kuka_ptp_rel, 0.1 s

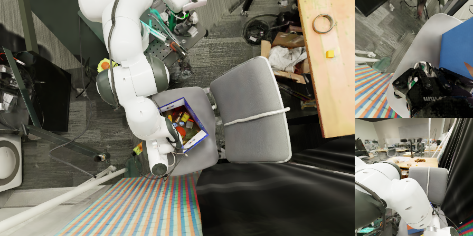R joints -25 64 -4 -96 1 138 -31, 444 -259 -321, -35 12 -93, -2 99 13, 20. Camera 508 -150 942, -7 6 -100, 65 76 0

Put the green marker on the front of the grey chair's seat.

PTP_REL {A1 -0.20, A2 0.31, A3 0.14, A4 0.14, A5 0.13, A6 0.34, A7 -0.25}
GRIP(0.3)
